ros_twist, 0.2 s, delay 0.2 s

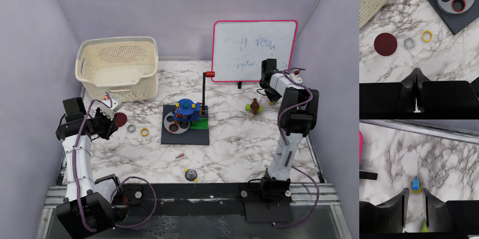R 453 -438 58, 18 -71 -68, -98 -21 -4, 27. L 233 296 175, 58 -46 -67, -62 -79 1, 0. Camera -168 55 940, 49 -1 -87, -1 -100 1

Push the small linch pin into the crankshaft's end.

right_twist: {linear: {x: 0.002, y: -0.004, z: 0.000}, angular: {x: -0.01, y: -0.02, z: 0.01}}
right_gripper: {position: 0.028}
left_twist: {linear: {x: 0.000, y: 0.000, z: 0.000}, angular: {x: 0.00, y: 0.00, z: 0.00}}
left_gripper: {position: 0.000}
